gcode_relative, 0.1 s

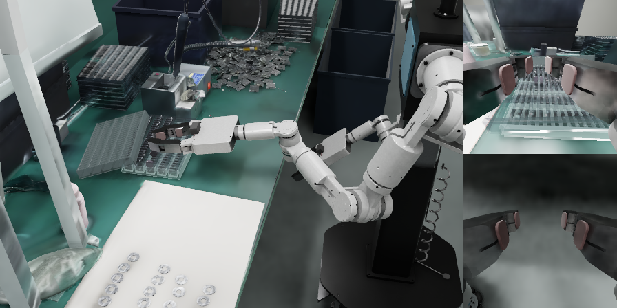R 410 -438 -418, 74 0 -67, 0 -100 0, 101. L 854 181 100, 98 2 -21, 1 -100 -2, 38. Base. Camera 308 1676 1165, 15 -80 -58, -98 -19 0

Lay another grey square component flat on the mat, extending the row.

T2 G91 G1 X-0.6 Y-2.5 Z0.7 A-0.3 B-0.8 C-0.4 S36.0
